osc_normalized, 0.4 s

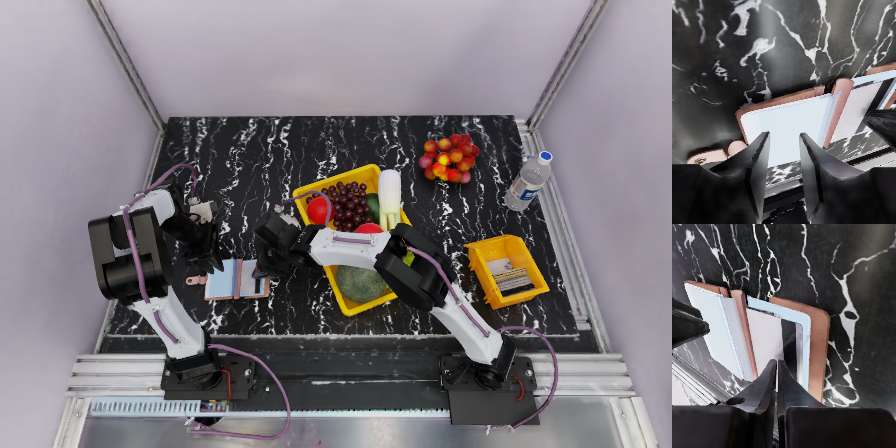R 239 222 22, 23 58 -78, -1 -80 -60, 0. L 253 328 26, 0 -33 -94, 5 -94 33, 24. Camera -172 14 963, 50 1 -86, 0 -100 -1

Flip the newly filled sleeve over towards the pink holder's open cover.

[-0.001, 0.004, 0.006, 0.001, -0.007, -0.006, 1.00, 0.000, 0.000, 0.000, -0.004, 0.011, 0.003, 0.44]
